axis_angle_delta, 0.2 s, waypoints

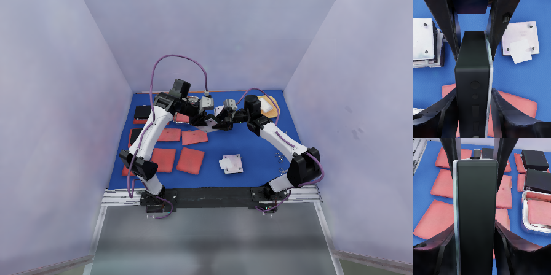R 300 -4 283, -1 99 -13, 100 2 7, 32. L 298 35 312, 3 -81 -58, -100 0 -5, 32. Camera -140 45 955, 47 -1 -88, -4 -100 0

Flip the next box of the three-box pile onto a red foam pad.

right position: 0.5 0.1 0.6; rotation: 0.23 -0.31 -0.92 1.6; gripper: 4.5
left position: 0.7 -0.1 -0.1; rotation: 0.41 -0.79 0.46 2.0; gripper: 1.6
